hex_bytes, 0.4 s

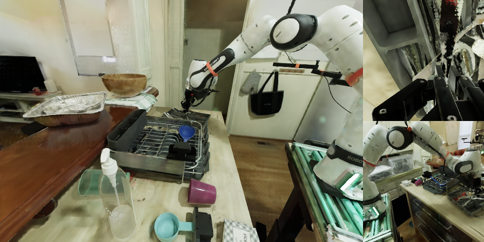R 41 380 943, -18 97 17, -64 2 -77, 12. Camera 458, 1 44 90, 100 -3 0

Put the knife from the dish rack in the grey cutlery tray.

81E80487480080E7FDFE9
